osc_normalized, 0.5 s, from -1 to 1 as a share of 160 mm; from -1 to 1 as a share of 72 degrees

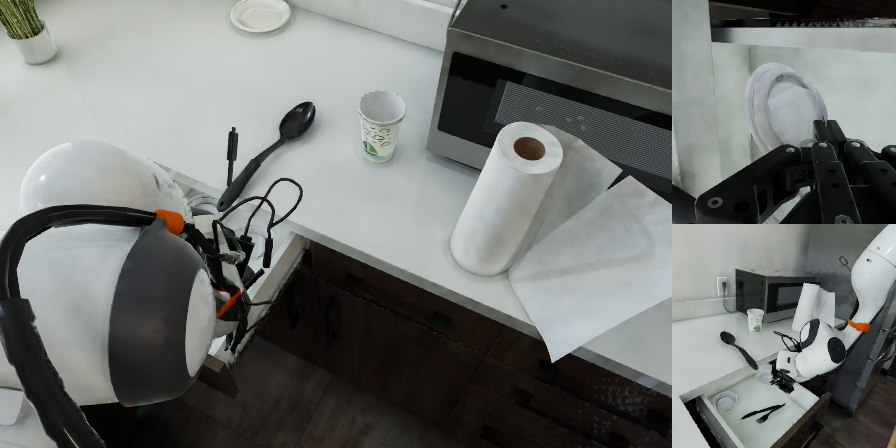R 512 294 -67, 64 1 -77, -77 -6 -64, 6. Camera 164 -146 794, 49 30 -82, 52 -85 0

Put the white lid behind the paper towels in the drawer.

[0.147, 0.006, -0.156, 0.000, 0.000, 0.000, 0.85]
